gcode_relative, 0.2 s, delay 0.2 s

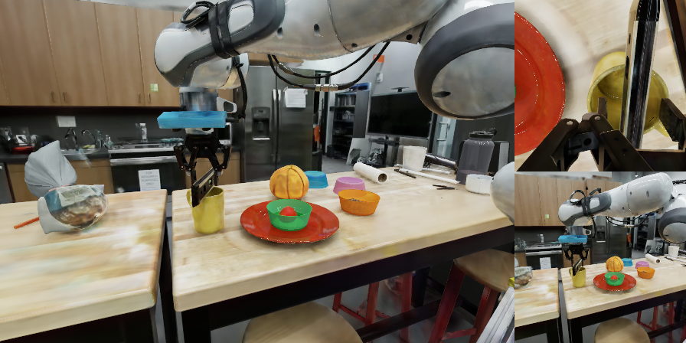R 594 339 129, 0 0 -100, 65 76 0, 54. Camera 45 582 299, 78 -58 -24, -60 -80 -1

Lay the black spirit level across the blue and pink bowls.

G91 G1 X-0.2 Y-0.5 Z0.3 A0.0 B0.0 C0.0 S0.0
